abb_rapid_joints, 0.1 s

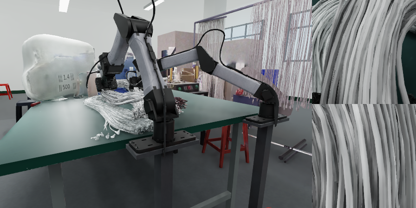R joints 39 154 139 -22 32 28, 585 105 97, 85 2 -52, -3 -99 -10, 74. L joints 5 121 79 11 7 -1, 584 292 103, 86 -6 -51, -2 -100 8, 56. Camera -438 527 229, 86 -47 -20, -48 -88 0
T_ROB_R: MoveAbsJ [39.3,154.4,139.4,-22.0,31.6,28.1], vmax, fine, tool0;
T_ROB_R: g_MoveTo 73.5;
T_ROB_L: MoveAbsJ [5.4,120.6,78.6,11.3,7.5,-0.5], vmax, fine, tool0;
T_ROB_L: g_MoveTo 56.0;

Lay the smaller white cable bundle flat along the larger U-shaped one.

T_ROB_R: MoveAbsJ [39.4,155.3,138.7,-22.0,33.3,32.2], vmax, fine, tool0;
T_ROB_R: g_MoveTo 35.6;
T_ROB_L: MoveAbsJ [5.8,122.4,79.5,13.1,14.3,-1.7], vmax, fine, tool0;
T_ROB_L: g_MoveTo 17.0;
